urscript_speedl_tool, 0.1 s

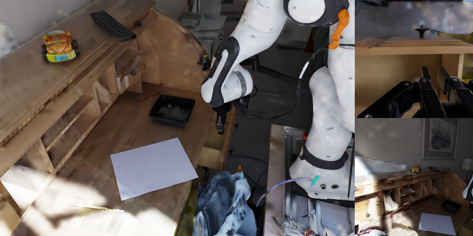R 185 791 846, 8 100 -5, -29 -3 -96, 15. Camera 803, 0 65 76, 100 0 0

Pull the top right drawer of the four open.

speedl(in_tool([0.004, -0.004, 0.014, 0.04, 0.00, 0.01]), a=5)
rq_move(211)
